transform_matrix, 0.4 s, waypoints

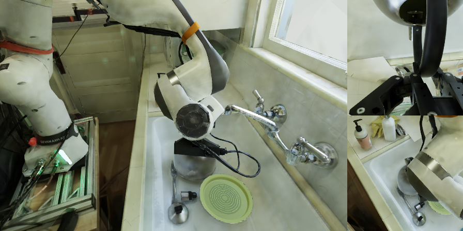R 493 -118 79, 37 68 -63, -87 49 1, 22. Camera 245 -604 509, 25 77 -58, 94 -34 -5
matrix: -0.312 -0.874 0.373 0.493 -0.551 0.486 0.679 -0.118 -0.774 0.007 -0.633 0.079; gripper: 0.022

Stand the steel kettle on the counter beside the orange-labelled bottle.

matrix: -0.228 -0.923 0.311 0.466 -0.546 0.386 0.744 -0.078 -0.807 -0.001 -0.591 0.174; gripper: 0.000
